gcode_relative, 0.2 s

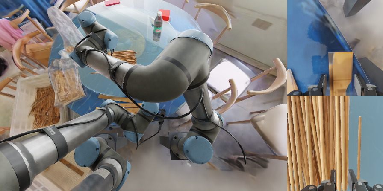R 569 250 112, 0 0 -100, -100 -5 0, 22. L 181 -32 12, 0 0 -100, -96 27 0, 46. Camera 69 -10 763, 34 0 -94, -1 -100 -1

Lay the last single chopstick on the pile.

T1 G91 G1 X-22.2 Y42.0 Z-2.1 A-0.4 B-0.1 C0.0 S29.6
T2 G91 G1 X0.0 Y0.0 Z0.0 A0.0 B0.0 C0.0 S45.9
